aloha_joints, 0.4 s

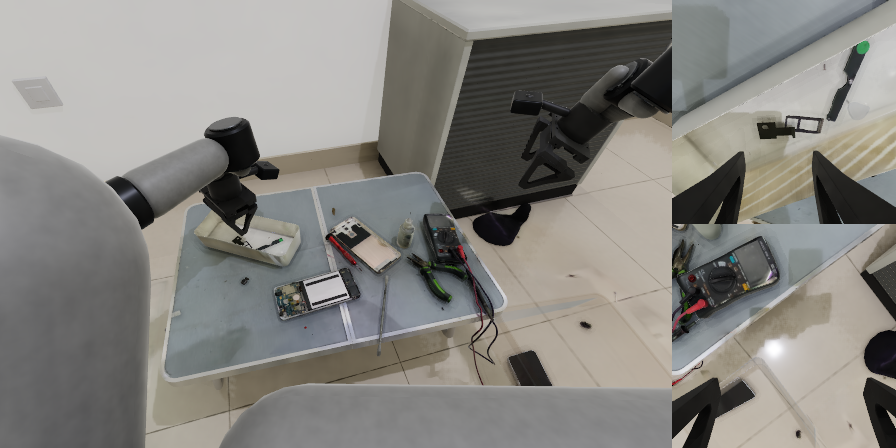R joints -35 60 -20 -106 2 42 -79, 561 -283 176, 15 35 -92, 92 -39 1, 89. L joints -38 42 -40 -99 -23 79 -77, 528 269 57, 1 0 -100, -70 -71 -1, 42. Torso joints 80. Base. Camera 63 60 543, 69 1 -72, 1 -100 0
[-0.658, 0.737, -0.691, -1.728, -0.406, 1.376, -1.341, 0.47, -0.616, 1.045, -0.351, -1.844, 0.035, 0.734, -1.373, 0.99, 0.080, 0.000, 0.000, 0.000]

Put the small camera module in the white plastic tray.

[-0.759, 0.974, -0.773, -1.966, -0.312, 1.136, -1.416, 0.48, -0.616, 1.045, -0.351, -1.844, 0.035, 0.734, -1.373, 0.99, 0.080, 0.000, 0.000, 0.000]
